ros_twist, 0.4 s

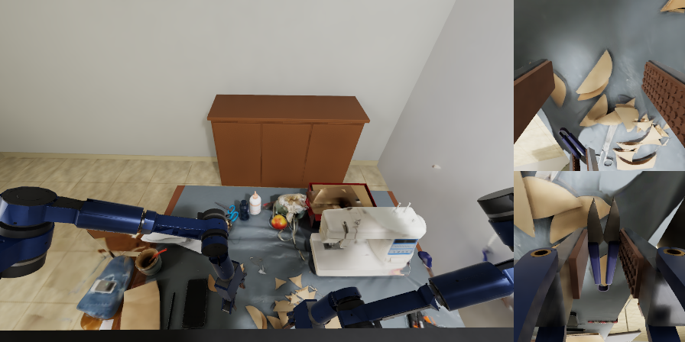R 182 -92 84, -4 33 -94, -99 -11 0, 23. L 271 71 138, -2 -10 -99, 93 -36 1, 62. Base. Camera 21 2 952, 73 0 -69, 0 -100 -1

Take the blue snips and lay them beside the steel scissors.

right_twist: {linear: {x: -0.090, y: -0.094, z: -0.040}, angular: {x: 0.11, y: 0.03, z: 0.26}}
right_gripper: {position: 0.012}
left_twist: {linear: {x: 0.183, y: 0.229, z: 0.006}, angular: {x: 0.19, y: -0.11, z: -1.03}}
left_gripper: {position: 0.063}
cmd_vel: {linear: {x: 0.000, y: 0.000}, angular: {z: 0.000}}
